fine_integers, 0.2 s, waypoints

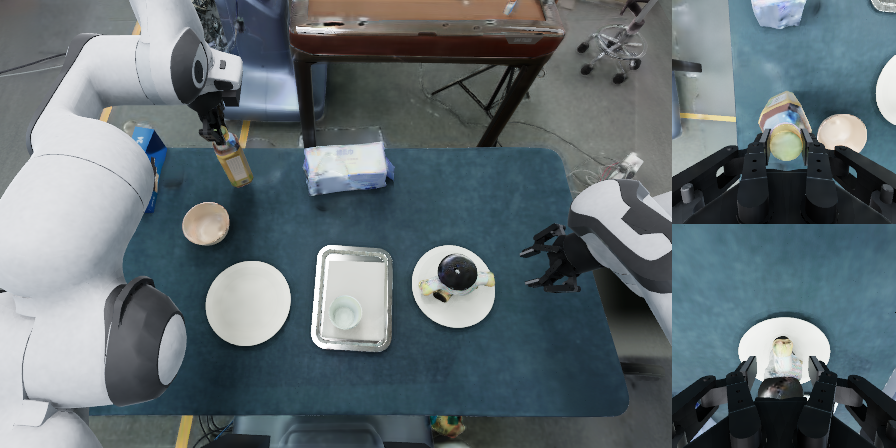R 482 -430 167, -1 34 -94, -100 -1 1, 54. L 743 257 248, -1 0 -100, -100 -6 1, 30. Camera 247 -24 905, 40 2 -92, 4 -100 0
48159,-43026,16731,-20478,20241,3655,5377,74318,25688,24813,22870,-21492,-124,2976

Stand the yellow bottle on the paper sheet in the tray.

48144,-43002,16750,-20473,20242,3658,5433,72745,23619,24781,22866,-21495,-107,29
